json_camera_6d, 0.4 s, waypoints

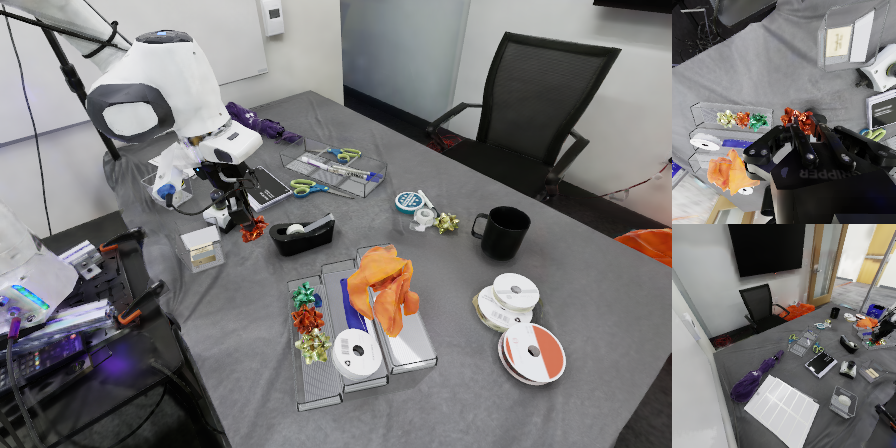R -176 -4 687, 17 72 67, -25 -63 74, 25. Camera 603, -5 -74 -67
{"arm": {"position": [-0.176, -0.004, 0.687], "rotation": [-0.954, 0.292, -0.073, -0.249, -0.630, 0.736], "gripper": 0.025}}

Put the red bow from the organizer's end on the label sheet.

{"arm": {"position": [-0.212, -0.052, 0.725], "rotation": [-0.951, 0.302, -0.068, -0.254, -0.635, 0.729], "gripper": 0.000}}
